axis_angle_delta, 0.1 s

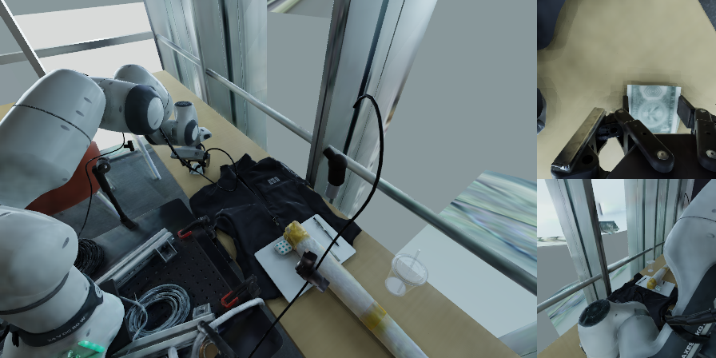R 460 532 11, -3 2 -100, -77 64 4, 60. Camera 210 -383 804, 43 58 -69, 81 -59 0

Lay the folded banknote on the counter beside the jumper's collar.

position: 0.6 -0.2 0.5; rotation: -0.56 -0.73 -0.39 2.3; gripper: 4.8
